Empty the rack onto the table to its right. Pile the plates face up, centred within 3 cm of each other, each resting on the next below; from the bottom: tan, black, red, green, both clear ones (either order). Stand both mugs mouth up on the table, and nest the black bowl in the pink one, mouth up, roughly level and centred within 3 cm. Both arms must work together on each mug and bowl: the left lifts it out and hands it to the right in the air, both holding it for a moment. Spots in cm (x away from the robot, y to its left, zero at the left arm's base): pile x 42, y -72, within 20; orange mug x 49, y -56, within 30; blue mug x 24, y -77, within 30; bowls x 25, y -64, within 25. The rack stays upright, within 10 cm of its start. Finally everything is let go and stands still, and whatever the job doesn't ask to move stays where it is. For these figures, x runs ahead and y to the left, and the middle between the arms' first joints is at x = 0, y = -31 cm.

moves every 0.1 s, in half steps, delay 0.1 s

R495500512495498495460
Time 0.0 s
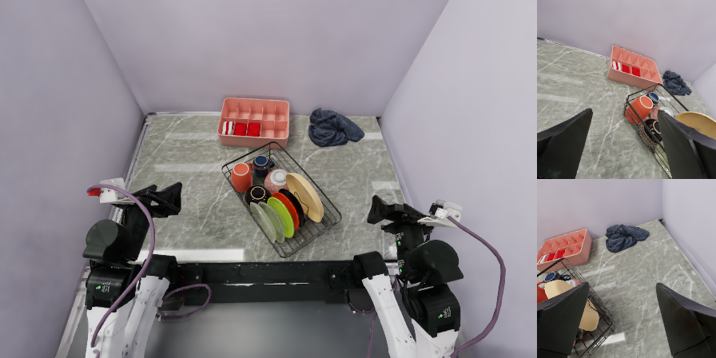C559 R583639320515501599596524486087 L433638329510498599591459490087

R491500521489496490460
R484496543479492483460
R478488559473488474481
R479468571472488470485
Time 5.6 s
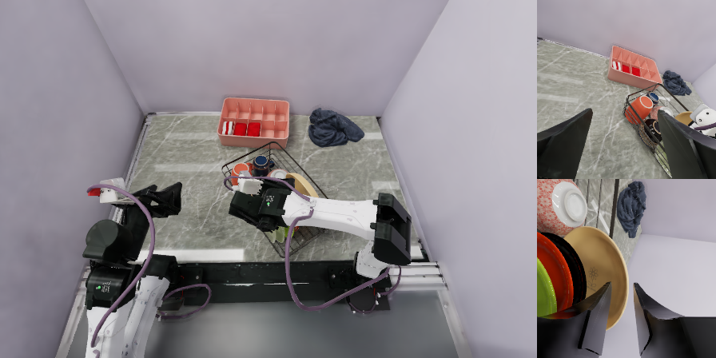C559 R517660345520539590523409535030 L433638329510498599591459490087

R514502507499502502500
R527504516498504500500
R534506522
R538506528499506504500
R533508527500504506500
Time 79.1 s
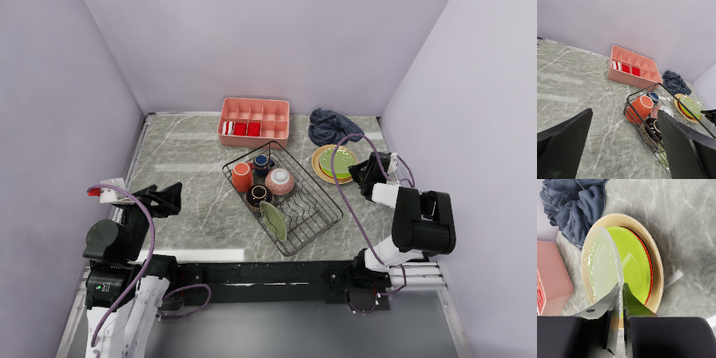C559 R586696385513556582553566447005 L433638329510498599591459490087

R499486511
R501492506
R501494506
R501494506
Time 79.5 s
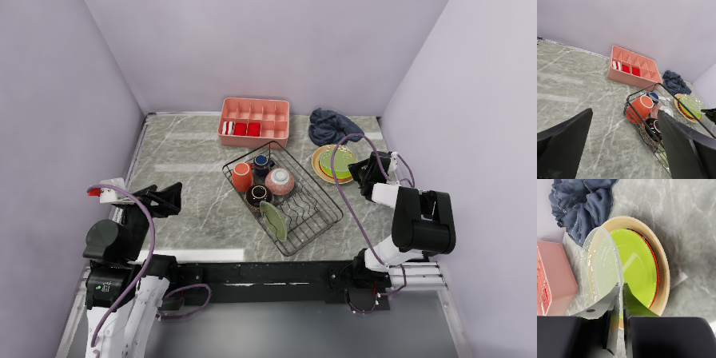C559 R586695385513554583553567448005 L433638329510498599591459490087

R501494504
hold
hold
R500504498
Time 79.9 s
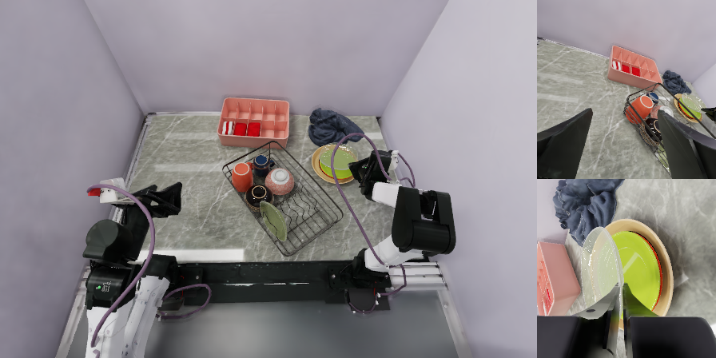C559 R586694386513553584553568449005 L433638329510498599591459490087

R500504498
R500504498
hold
R500504498
hold
R500504498
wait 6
R500508498505502503495
R499518496507504504495
R499526496510504508495
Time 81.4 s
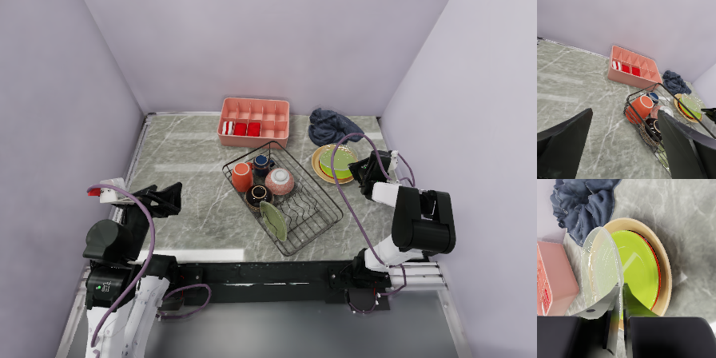C559 R586695387513553584553567449005 L433638329510498599591459490087

R500534490513506509495
R499536488513508511495
R500528490516508513495
R500512494515508511495
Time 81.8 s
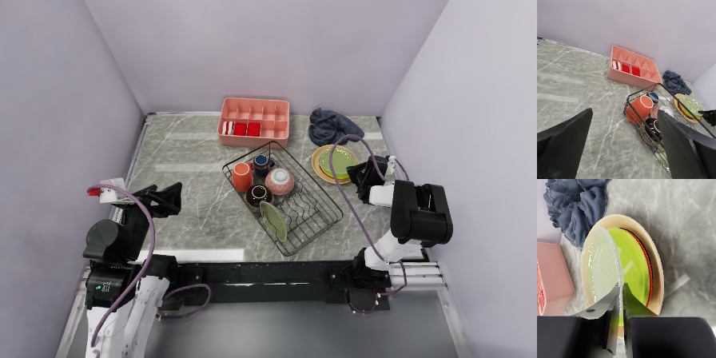C559 R585700386513551585551570450005 L433638329510498599591459490087

R500504494512506507495
R502502491508504506514
R501500489505504505513
R501504487503504505512
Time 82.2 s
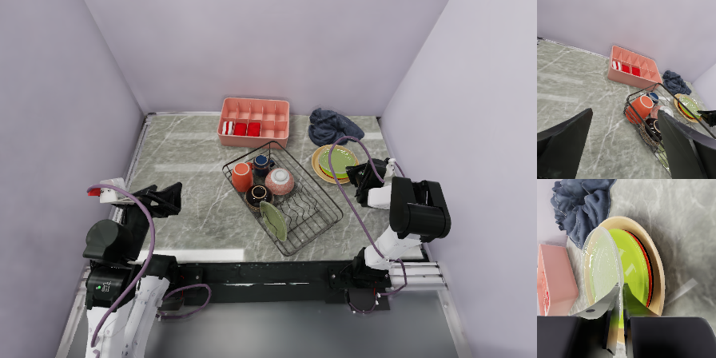C559 R585700387513547587550573453016 L433638329510498599591459490087

R502510485501504506500
R500510485
R500504492
R501500498
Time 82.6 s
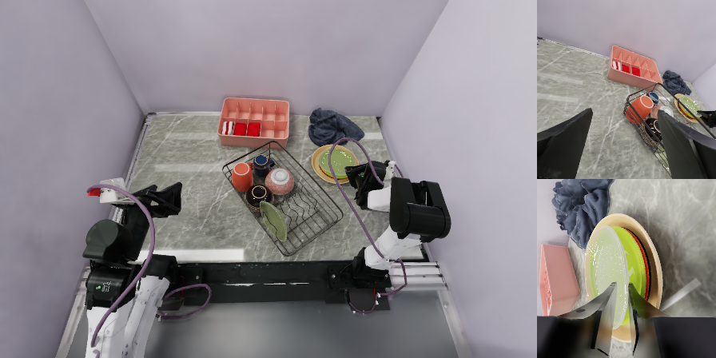C559 R585701385513547587548574453017 L433638329510498599591459490087

R510490491
R518478483
R528460470
R533442465
